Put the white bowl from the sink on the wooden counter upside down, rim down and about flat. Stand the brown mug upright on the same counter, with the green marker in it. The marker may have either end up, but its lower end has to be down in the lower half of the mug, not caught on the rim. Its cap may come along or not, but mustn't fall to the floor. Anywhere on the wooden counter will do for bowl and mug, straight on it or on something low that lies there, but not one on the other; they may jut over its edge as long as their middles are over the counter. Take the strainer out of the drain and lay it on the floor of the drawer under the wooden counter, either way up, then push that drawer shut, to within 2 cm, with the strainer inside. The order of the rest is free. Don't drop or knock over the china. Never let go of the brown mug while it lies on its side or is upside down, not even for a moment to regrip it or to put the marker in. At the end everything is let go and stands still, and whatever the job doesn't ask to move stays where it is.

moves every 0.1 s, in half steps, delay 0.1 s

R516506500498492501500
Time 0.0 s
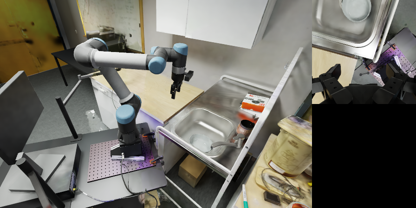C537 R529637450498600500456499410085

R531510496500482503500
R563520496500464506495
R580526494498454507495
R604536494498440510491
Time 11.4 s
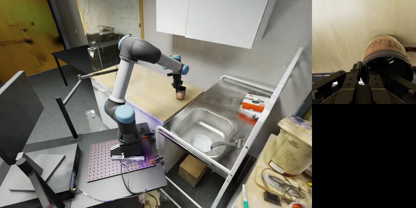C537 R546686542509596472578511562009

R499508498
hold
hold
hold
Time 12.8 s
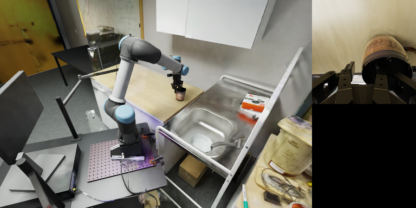C537 R546688542509595472578511562034

R491406526
R493410483
R493426437
R494454381
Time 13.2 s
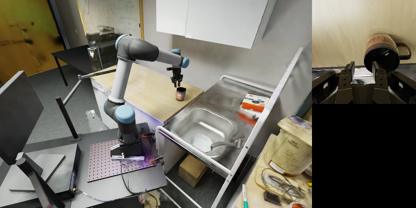C537 R544673543508595471578512562034

R496466362
R496480344
R497478345
R497480345
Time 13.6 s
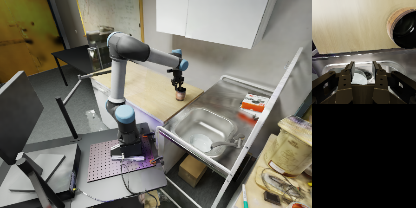C537 R543668518508595472578512562034

R497480345
R497482343
R497482343
R499484344502506499500
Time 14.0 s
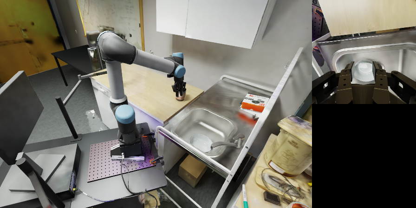C537 R542665490509596472578511562034

R499488344503512500500
R502494344504518499500
R502496344507520499500
R504500344509526498500
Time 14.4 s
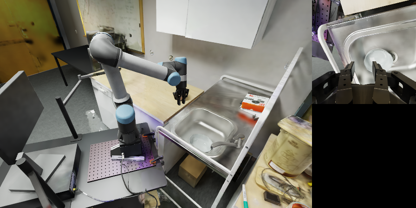C537 R542663462506596473582510556034

R504504344510530496500
R507510345510536496500
R509512346511538498500
R510512345513540497500
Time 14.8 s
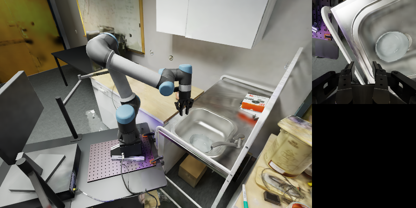C537 R543664434503598478591506540034

R510512345513542497500
R509514346513542497500
R510516348511542498500
R511514346513542497500
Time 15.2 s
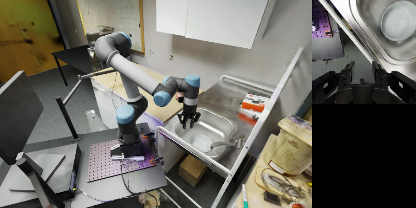C537 R545667407500599486599502515034

R513512345513542497500
R521512345516540497500
R528516347516536497500
R544518353520532496500
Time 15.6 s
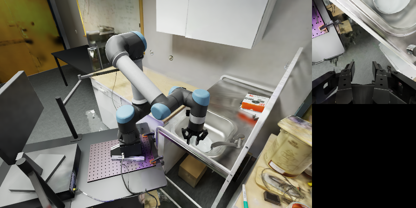C537 R548670379499600495599500490034

R555520356522528494500
R574520366524522494500
R583522374526518493500
R599522386529510493500
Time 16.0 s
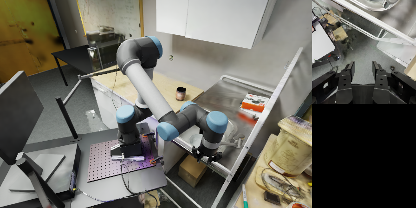C537 R559673354503600509597500474034

R605526392530506492500
R614526400532502491500
R617528403532502491500
R623538424529500491500
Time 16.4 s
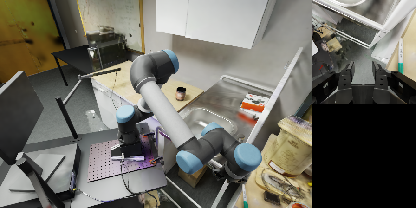C537 R579678335508596527596500470034

R627550442525500492500
R610560480516500494500
R596562506510500496500
R561548524
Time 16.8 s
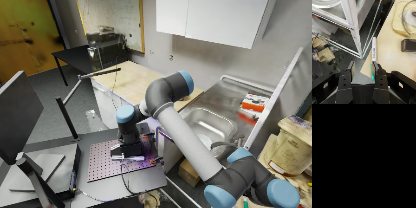C537 R598686326513591540595500470034

R544534520
R518516511
R510508505
hold
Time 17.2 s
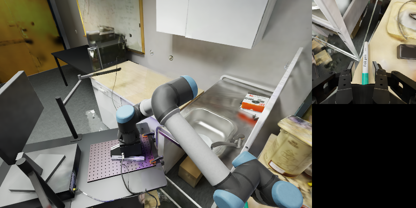C537 R607693330513590542596500470034

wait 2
R505520503500502500500
R510540505500506500500
R510554505
R505552503
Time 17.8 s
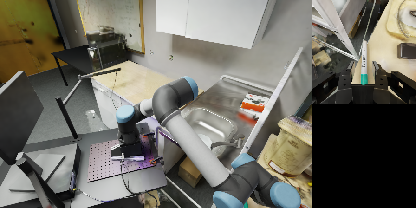C537 R608697330514590541595500469034

R503546503
R500542503
R500530503
R500524503
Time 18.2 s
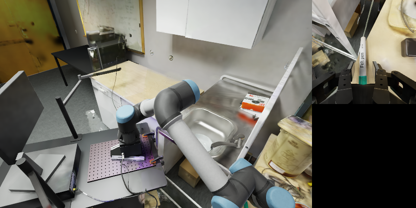C537 R609705330514590541595499468034

R498512501
R497508503
R497502503
hold
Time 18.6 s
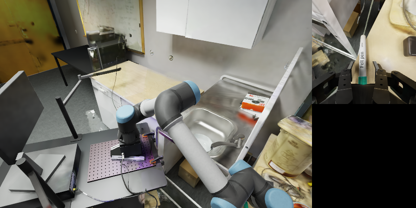C537 R609707330514590541595500468034

hold
hold
R500500500501500502466
R500500500500500500466
R500500500500500500467
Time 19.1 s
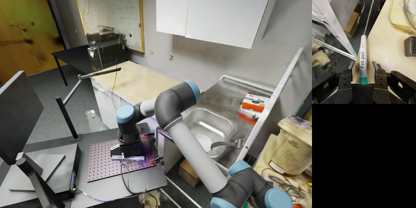C537 R608707330514590541595500468033

R498500501500500500483
R500500500501500502487
R500500500500500500487
R502500499500500500487
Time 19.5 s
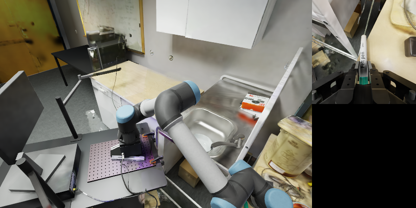C537 R608707330514590542595500468013

hold
hold
hold
hold
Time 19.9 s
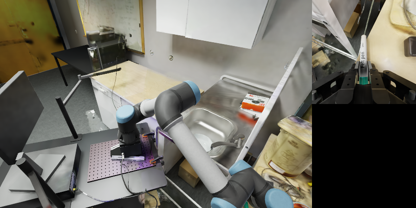C537 R609707330514590542595500468013

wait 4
R499482498
R499462498
R493436495
R489420491
R473410478
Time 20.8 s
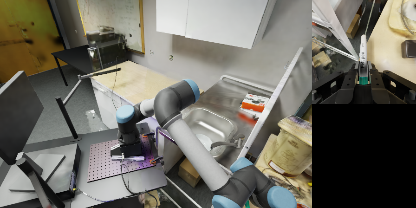C537 R608701331513590542595501468013

R459408469
R427406466
R402404467
R382420508
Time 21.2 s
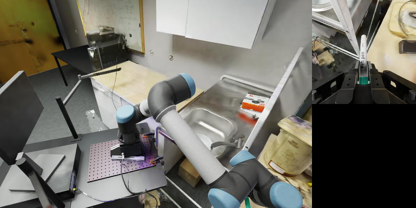C537 R599686326513590542595501468013

R378440549
R378456583
R381458586
R384462592
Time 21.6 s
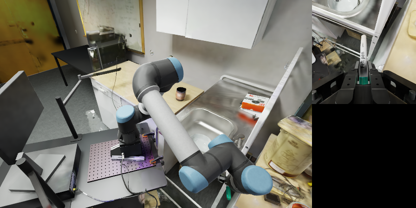C537 R578676335513590542595501468013

R385462596
R393464602
R401464608
R414466618
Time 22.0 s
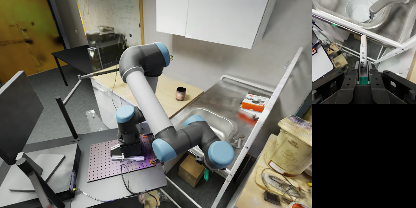C537 R558670354514590542595501468013

R424468625
R440472635
R451474641
R466476647
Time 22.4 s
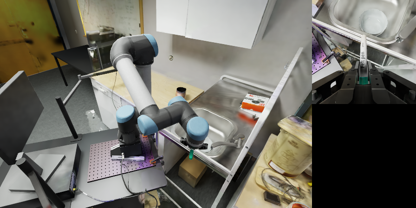C537 R545665377514590542595500468013

R475478650
R480480653
R480482653
R483480653
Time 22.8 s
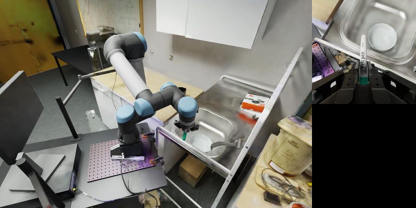C537 R540661403514590542595500468013

R483480653
R483480653
R480482653
R484484652497498500490
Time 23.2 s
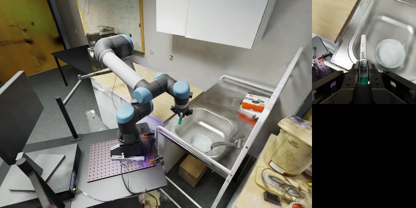C537 R537658431514590542595500468013

R487484652495496497490
R493486653488488495490
R496488653482484495490
R504492653472474493490
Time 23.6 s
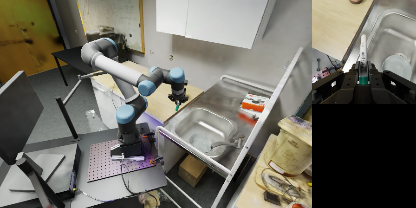C537 R535655455514591539595498470013

R512492650465468491490
R522494643457458487490
R529496639451454487490
R533498631447450485490
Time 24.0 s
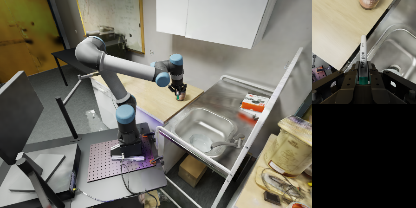C537 R538655485513597518599488495013

R534498624447448485490
R536496620446448484490
R536496620446448484490
R535496621446450484490
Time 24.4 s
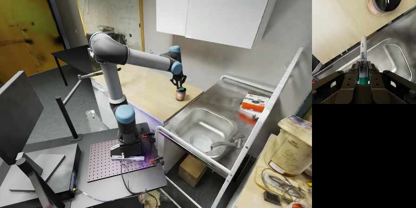C537 R544655507521597490593483532013

R533498620446450487490
R536500623446450487490
R536502623446448487490
R533516610461462489490
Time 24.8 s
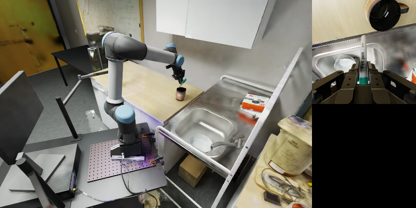C537 R550655529536587467577493564013

R528530598476476494490
R518534566490492498490
R511526546
R505512517
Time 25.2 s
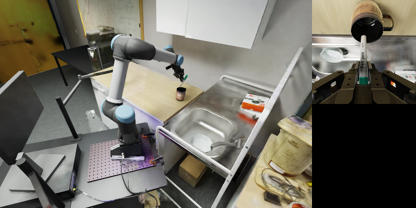C537 R555660545545580460566500575013

R502504509
hold
hold
R501516502
R501536502
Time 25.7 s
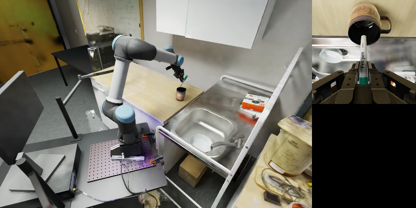C537 R556661547545580460566501575013

R503566500
R502584499
R503586497
R503576497
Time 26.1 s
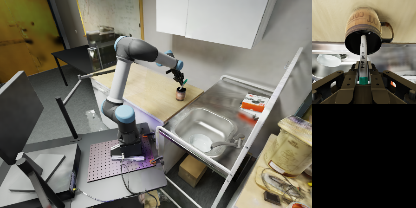C537 R556670547545580460566500575013

R503558497
R502550496
R502538496
R500536494
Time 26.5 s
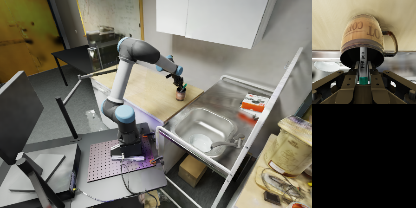C537 R556682547545580460566500575013

R500522494
R500512494
R502504496
R502504496
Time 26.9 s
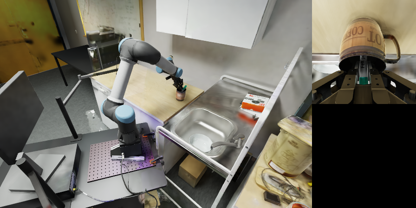C537 R556685547545580460566500575013

R500504497500500500514
R500502497500500500510
R500500500500500500510
hold
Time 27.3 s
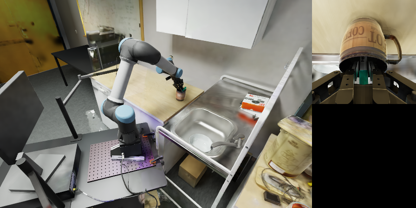C537 R556686547545580460566500575023

hold
hold
hold
R491484508
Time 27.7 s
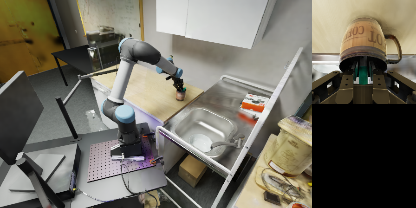C537 R556686547545580460566501575023

R483470515
R469440522
R461422526
R463410482
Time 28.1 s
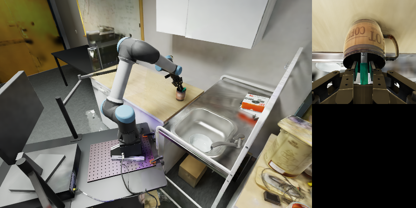C537 R553680549545580459566501575023

R473412436
R487418389503500500500
R497424378503500503500
R521456367506502510500
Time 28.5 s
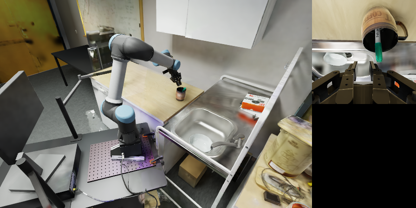C537 R549665537545580460566501575023

R540480367509502519500
R566518375511504525500
R578534386512504529500
R586550392514504531500
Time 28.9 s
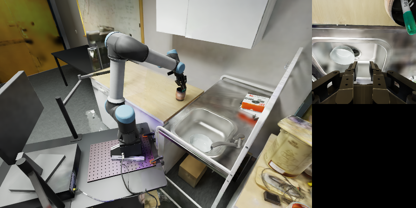C537 R557664514534587463567505574023

R586552395513504533500
R586556395512504532500
R586556395512504532500
R586556395512504532500
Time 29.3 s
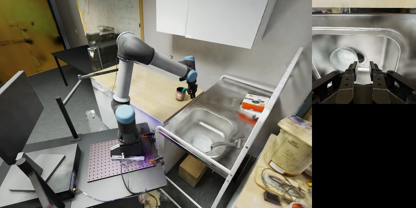C537 R572673495514594470567513573023

R586554395513504533500
R583562398512504532500
R579572399511504528500
R564592409509502522505
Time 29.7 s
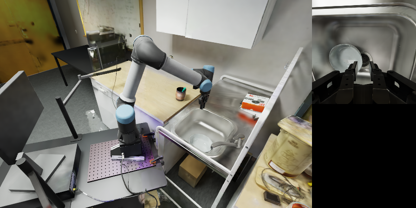C537 R587684476494597478566521573023

R552604414507502517505
R533620428505500512509
R524626436502502506505
R513618451501500502508
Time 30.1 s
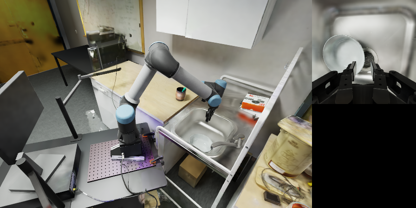C537 R596703461484597482564524573031

R508602458
R502570472500500500505
R500550479
R499524490
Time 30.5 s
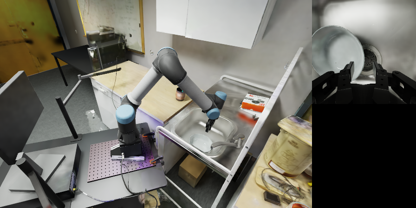C537 R598720454484597482564524573037

R499512496
hold
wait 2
R495516497
R492530494
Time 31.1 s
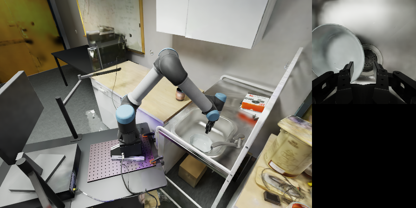C537 R598722454484597482564524573038

R491546492
R492548491
R491550489
R491546489
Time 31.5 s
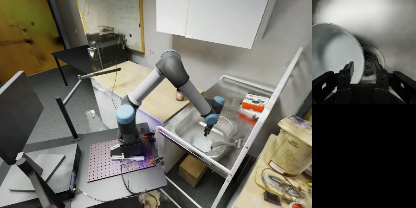C537 R596729452484597482564524573038

R492540491
R493534492
R496520495
R497508497
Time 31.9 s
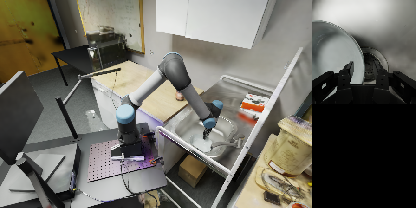C537 R595736451484597482564524573038

hold
hold
R502500499500500500462
R502500499500500500462
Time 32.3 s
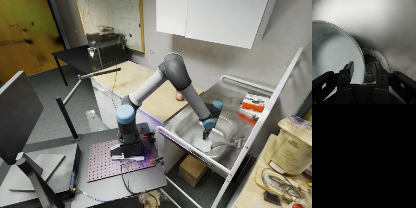C537 R595737451484597482564524573038

R502500499500500500463
R500500500500500500479
R500500500500500500493
R500500500500500500493
